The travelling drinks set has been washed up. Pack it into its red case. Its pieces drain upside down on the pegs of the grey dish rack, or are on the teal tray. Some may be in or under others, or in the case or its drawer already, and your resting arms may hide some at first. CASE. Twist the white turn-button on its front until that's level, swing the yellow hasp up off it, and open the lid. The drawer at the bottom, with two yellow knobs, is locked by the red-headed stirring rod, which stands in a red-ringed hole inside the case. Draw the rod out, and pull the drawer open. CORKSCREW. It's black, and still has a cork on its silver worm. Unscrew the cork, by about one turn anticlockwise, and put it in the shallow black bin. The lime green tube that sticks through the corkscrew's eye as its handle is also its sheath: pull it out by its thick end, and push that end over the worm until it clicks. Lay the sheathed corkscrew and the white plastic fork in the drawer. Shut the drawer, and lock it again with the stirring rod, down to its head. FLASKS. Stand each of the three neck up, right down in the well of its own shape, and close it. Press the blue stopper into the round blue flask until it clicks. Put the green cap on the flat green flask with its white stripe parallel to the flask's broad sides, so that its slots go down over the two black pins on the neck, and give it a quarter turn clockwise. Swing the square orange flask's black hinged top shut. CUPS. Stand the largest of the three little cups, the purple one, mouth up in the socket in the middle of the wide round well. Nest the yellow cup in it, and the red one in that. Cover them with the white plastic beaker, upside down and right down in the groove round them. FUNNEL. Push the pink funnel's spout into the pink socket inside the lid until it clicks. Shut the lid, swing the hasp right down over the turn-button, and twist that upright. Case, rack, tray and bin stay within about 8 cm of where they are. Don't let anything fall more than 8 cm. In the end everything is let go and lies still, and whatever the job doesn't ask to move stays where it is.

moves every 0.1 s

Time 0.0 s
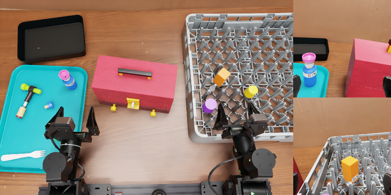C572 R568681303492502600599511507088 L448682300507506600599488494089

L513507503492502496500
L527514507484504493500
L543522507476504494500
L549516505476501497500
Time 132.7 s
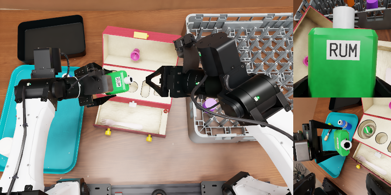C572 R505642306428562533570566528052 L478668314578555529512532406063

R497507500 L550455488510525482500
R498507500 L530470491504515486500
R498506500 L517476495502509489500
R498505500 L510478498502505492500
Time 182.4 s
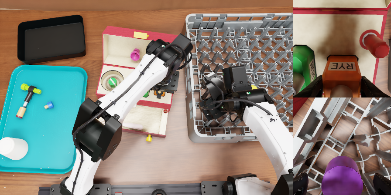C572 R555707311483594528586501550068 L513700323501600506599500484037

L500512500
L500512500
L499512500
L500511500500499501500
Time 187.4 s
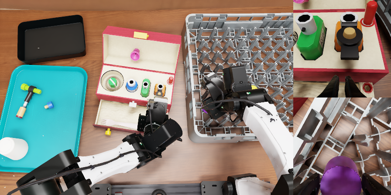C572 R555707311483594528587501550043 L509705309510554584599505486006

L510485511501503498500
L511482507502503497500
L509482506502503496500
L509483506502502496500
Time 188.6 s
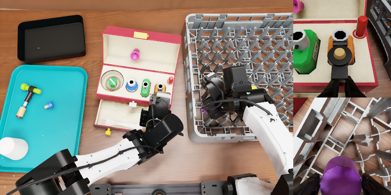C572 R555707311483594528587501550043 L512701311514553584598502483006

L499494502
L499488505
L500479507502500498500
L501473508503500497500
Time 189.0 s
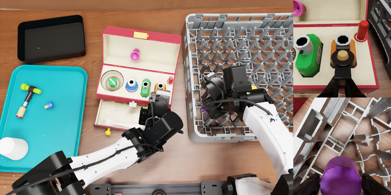C572 R555707311483594528587501550043 L511698312514553583598502482006

L501473508503500497500
L501476506
L502486504500500501500
L503492505499500502500
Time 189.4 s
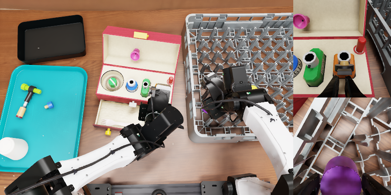C572 R555707311483594528587501550043 L511691314514553584598502483006

L503495504
L502498503
L501502501
L501503501
L501503501
L501503501
L501503501
L501503501
L501503501
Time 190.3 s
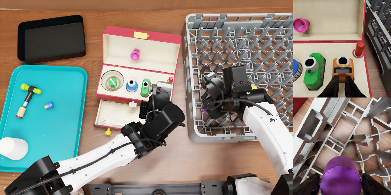C572 R555707311483594528587501550043 L512690315514552584598502483006

L500503501
L500503500
L500502500
hold
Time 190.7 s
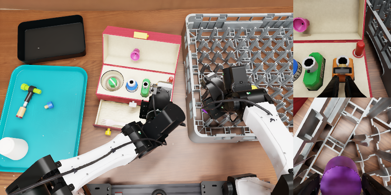C572 R555707311483594528587501550043 L512690315513553584598502483006

L500502502
L501503505
L501503507499500501500
L503503508
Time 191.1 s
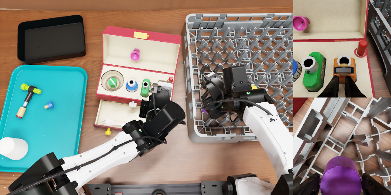C572 R555707311483594528587501550043 L511692316512554583598504483006

L503501508499500500500
L503503508
L502502506
L502502506
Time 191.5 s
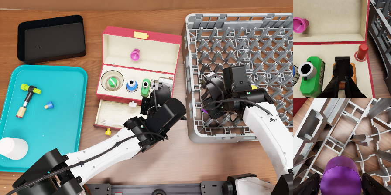C572 R555707311483594528587501550043 L512692318512555583599504483006

L502501507
L502500508
L502500509
L502500511
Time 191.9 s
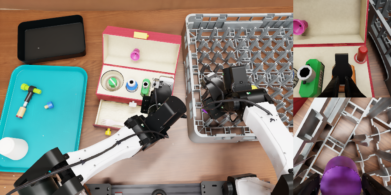C572 R555707311483594528587501550043 L513691320512554583598504483005

L500500500500500500500
L500500500500500500500
L500501498
L500501498
L501481492501500498500
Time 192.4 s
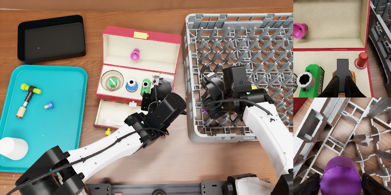C572 R555707311483594528587501550043 L513691321512554583599504483005

L502460486503501496500
L499479478503501496500
L498502474504500495500
L495517479
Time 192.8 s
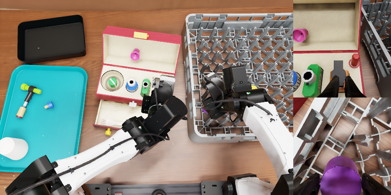C572 R555707311483594528587501550043 L513686317515552584598502481005

L490522484498498502500
L493508492
L495505494
L495505494
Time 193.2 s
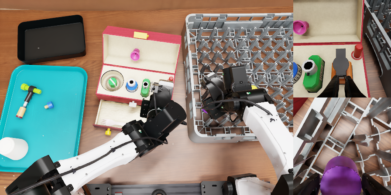C572 R555707311483594528587501550043 L512689315514553584598503482005

L495505493
L496505494
L497501496
L498498499
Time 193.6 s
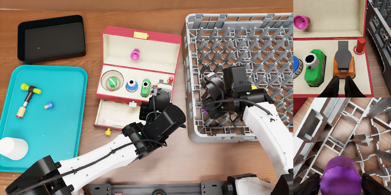C572 R555707311483594528587501550043 L511691314512554583598504483005

L499497499
hold
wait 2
L501500503
L502500506
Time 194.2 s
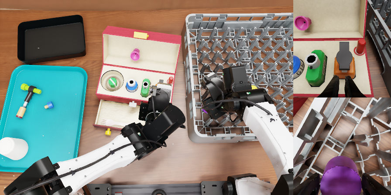C572 R555707311483594528587501550043 L511690314513553584599503483005

L503501509
L504501510
L505502512
L506503514
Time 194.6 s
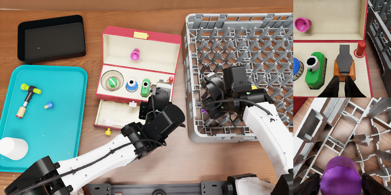C572 R555707311483594528587501550043 L511690315512553584599502484005

L508502515498502502500
L510498515499503501500
L510496515
L509497515
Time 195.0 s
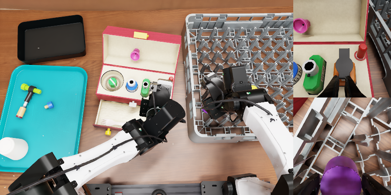C572 R555707311483594528587501550043 L511691317512553584599503484005

L509497515
L508497516
L508497516
L508498515
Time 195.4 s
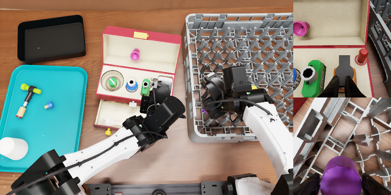C572 R555707311483594528587501550043 L512690319512553584599503483005

L508498515
L507498516
L507498516
L507500516
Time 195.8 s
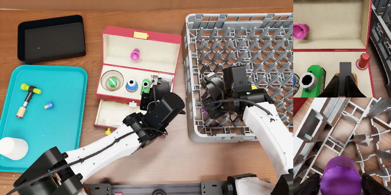C572 R555707311483594528587501550043 L512690322512553584599503484005

L507502515
L506502513
L505506510
L504508508498502501500
